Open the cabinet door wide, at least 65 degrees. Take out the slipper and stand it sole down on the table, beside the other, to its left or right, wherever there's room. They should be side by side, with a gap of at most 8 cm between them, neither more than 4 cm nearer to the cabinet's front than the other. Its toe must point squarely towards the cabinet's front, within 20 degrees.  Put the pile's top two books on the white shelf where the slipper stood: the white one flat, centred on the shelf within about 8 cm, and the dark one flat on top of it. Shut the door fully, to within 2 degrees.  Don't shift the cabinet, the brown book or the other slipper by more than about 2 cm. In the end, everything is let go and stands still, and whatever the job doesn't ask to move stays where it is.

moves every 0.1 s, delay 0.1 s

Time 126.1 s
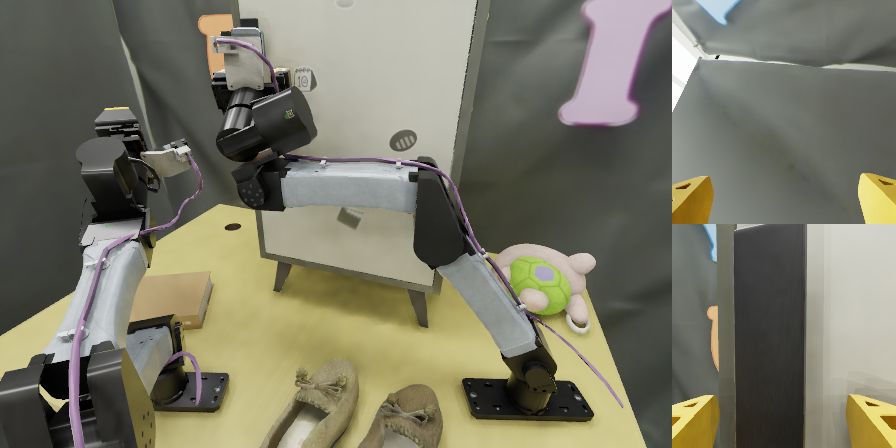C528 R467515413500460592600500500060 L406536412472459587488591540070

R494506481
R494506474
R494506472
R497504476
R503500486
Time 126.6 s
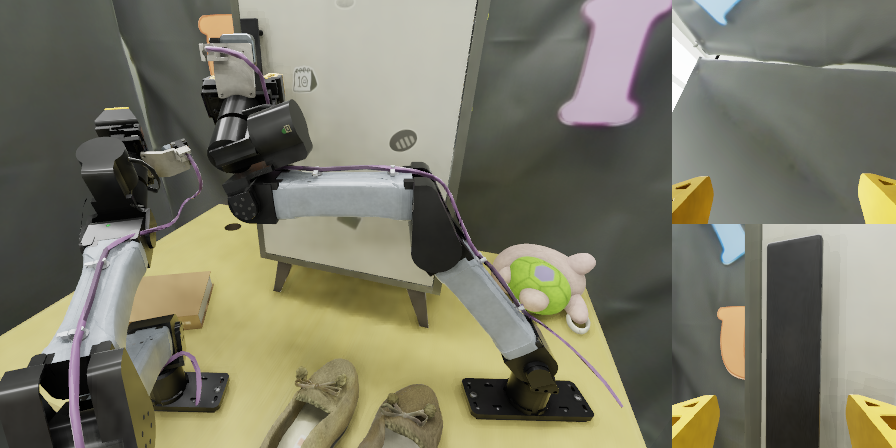C528 R464517405497459591600499502060 L406536412472459587488591540070

R506498490498501501500
R505499491
R503500489
R502500488
R502500488
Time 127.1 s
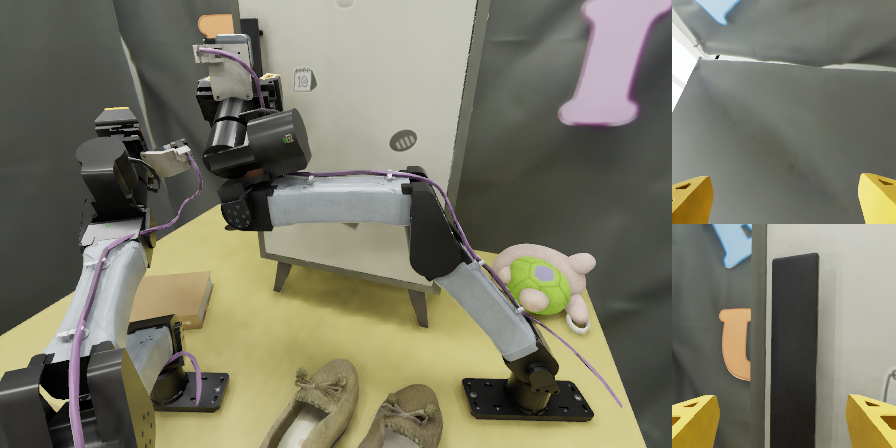C528 R465516401498458591600499502060 L406536412472459587488591540070

R501502489
R500504492
R500505495497500500500
R500504498497500500500
R501504499497500500500
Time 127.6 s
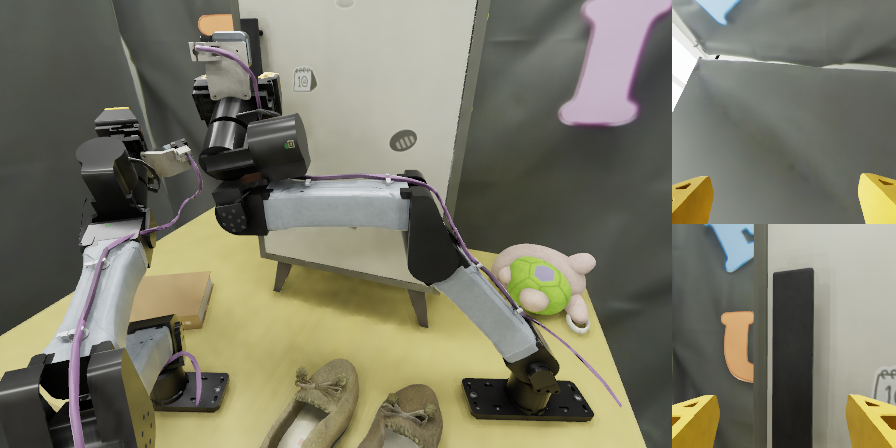C528 R465515399498457590600500502060 L406536412472459587488591540070

R500504499497500499500
R500504499497500499500
R500504499497500499500
R500503499
hold
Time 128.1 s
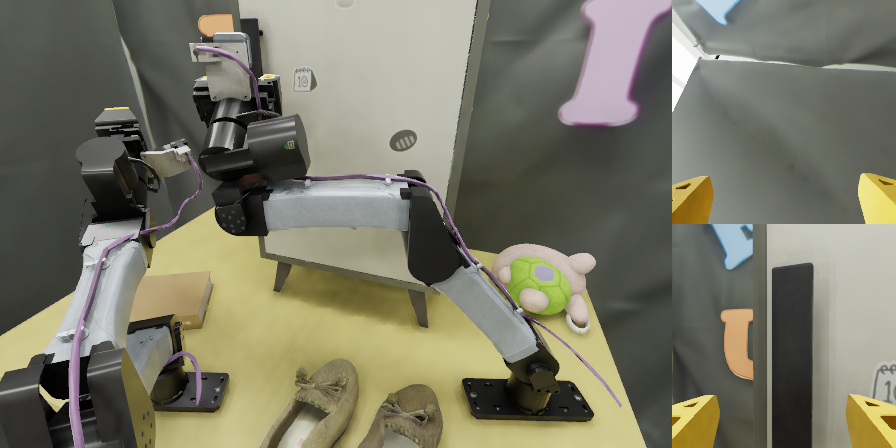C528 R465516398498459591600500502060 L406536412472459587488591540070

hold
R502498500
R502497500
R502496500
R502496500
R502496500
R502496500
R502496500
R502497500
R502497500
R502497500
R502497500
R502497500
R502497500
R501497500
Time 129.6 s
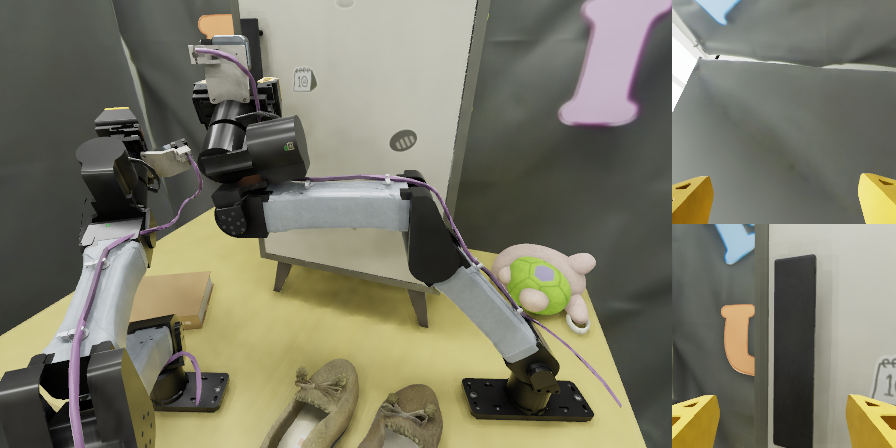C528 R465517398498460592600499502060 L406536412472459587488591540070

done
